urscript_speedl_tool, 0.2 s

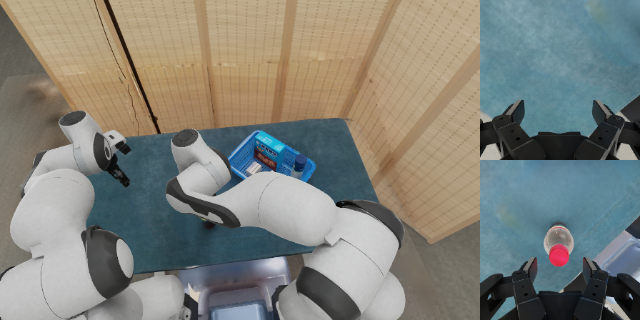R -145 872 427, 0 100 -2, 76 -1 -65, 58. L -457 871 501, 0 100 0, 78 0 -63, 85. Camera 1148, -1 83 55, 100 1 0

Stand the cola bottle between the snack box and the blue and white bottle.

speedl(in_tool([0.001, 0.005, 0.061, 0.00, 0.00, 0.00]), a=5) # right
rq_move(82) # right
speedl(in_tool([0.000, 0.000, 0.000, 0.00, 0.00, 0.00]), a=5) # left
rq_move(1) # left
